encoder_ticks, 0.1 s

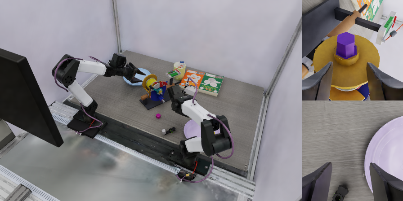R joints 47 54 35 -33 36 41, 216 -186 127, 78 -2 -63, -7 -100 -5, 49. L joints -16 70 36 3 11 -83, 331 137 164, 75 -43 -50, 44 -25 86, 39. Camera -623 -412 1006, 65 33 -69, 45 -89 0
2588,2657,2445,1672,2460,2515,49,1864,2850,2459,2085,2177,1104,39

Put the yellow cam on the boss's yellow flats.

2486,2672,2482,1590,2387,2590,49,1864,2850,2459,2085,2177,1104,39
